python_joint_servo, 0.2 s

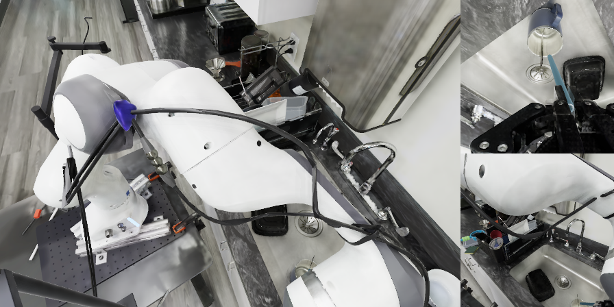R joints -37 34 -36 -97 48 106 -135, 349 -534 184, 37 29 -88, -67 74 -3, 10. Camera 120 -489 841, 32 51 -80, 85 -53 0
arm.servo_j([-0.646, 0.588, -0.621, -1.688, 0.831, 1.858, -2.358])
arm.gripper.move(0.010)

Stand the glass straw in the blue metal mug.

arm.servo_j([-0.718, 0.689, -0.576, -1.588, 0.868, 1.786, -2.403])
arm.gripper.move(0.000)
